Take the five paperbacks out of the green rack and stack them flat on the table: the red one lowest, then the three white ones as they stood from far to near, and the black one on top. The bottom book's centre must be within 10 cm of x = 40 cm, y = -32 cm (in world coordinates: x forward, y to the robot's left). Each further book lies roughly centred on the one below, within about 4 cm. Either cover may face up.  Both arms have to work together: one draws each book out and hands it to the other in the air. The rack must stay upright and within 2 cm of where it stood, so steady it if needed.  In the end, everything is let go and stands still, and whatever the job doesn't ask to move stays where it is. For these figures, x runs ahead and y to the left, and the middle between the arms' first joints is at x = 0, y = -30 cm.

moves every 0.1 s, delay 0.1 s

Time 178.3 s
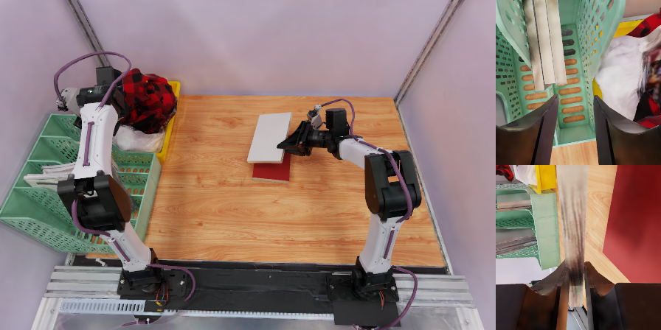C558 R525705396414539533541591499015 L390675388428566521520491598032

R501541485488494504490 L499499505
R501533488489495503490 L500499502
R502528488489495503490
R502526486489495503490
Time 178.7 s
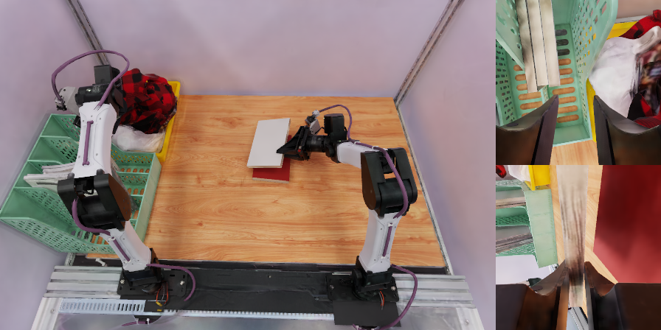C558 R525709395413538532540592498015 L390674389429567522519488597032

R502526486488495503490
R502526486488495503490
R502527485487495503490
R502525486488496502490
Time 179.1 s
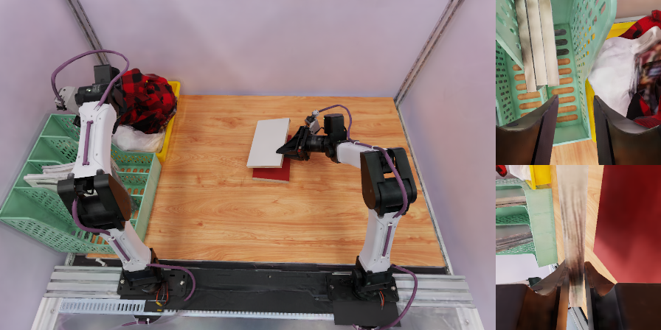C558 R525710395413538531539592498015 L390674389429567522519488597032

R503519489490497501490
R502510491494498501490
R501502495497499501490
R500501496
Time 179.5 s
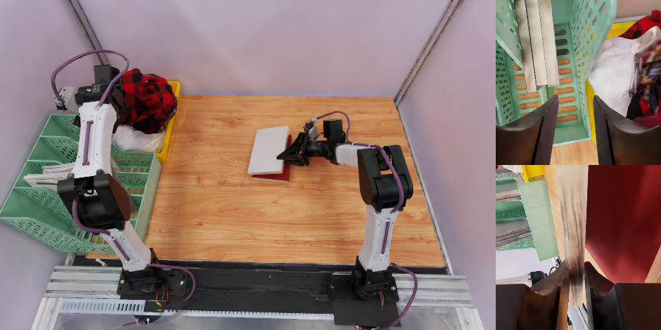C558 R526715393411538525538592492015 L390674389429567522519488597032

R500501498
R500501498
R500502499
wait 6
R500501500499500499540 L491506501
R500500500499500499540 L483511501499501501500
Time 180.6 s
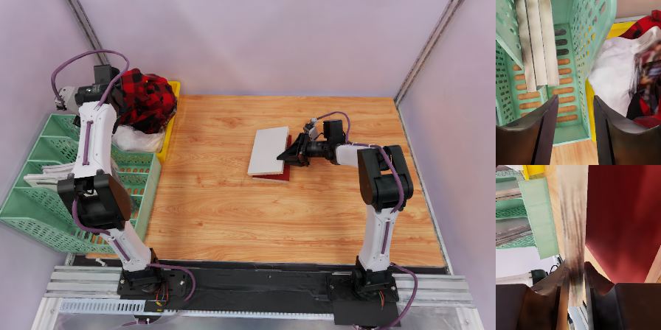C558 R526715392411538525537592492016 L390674389429567522519487597032

R500500501499500499540 L480513502
R500499502500500500515 L482516500
R504498502501500500511 L490514500
R508498502502500500506 L497513501499503499500
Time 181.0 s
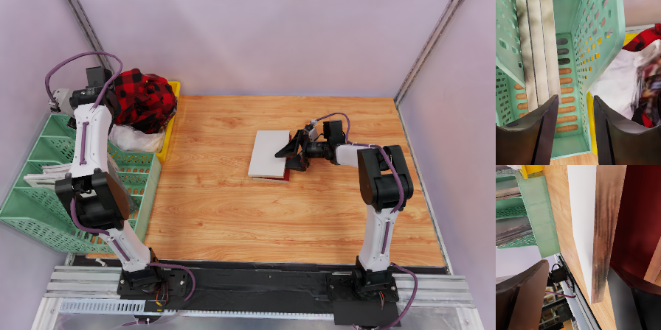C558 R526716391411539524537592490063 L385676390428566522518487598032

R517498501 L499513500
R526498499 L500511499
R533495497 L499510498
R535491496503500499500 L499509497
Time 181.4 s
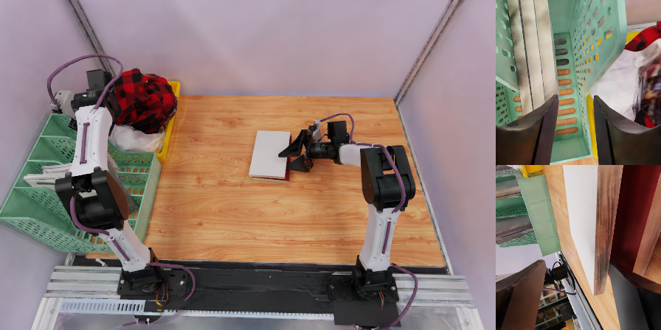C558 R530716391411539524537592488066 L384679391429566522519487597032

R530476495504499499500 L500507498500502500500
R524462495505499498500 L500506498501504499500
R514448498506498498500 L501506499503507499500
R507439502508498498500 L503506501505510499500
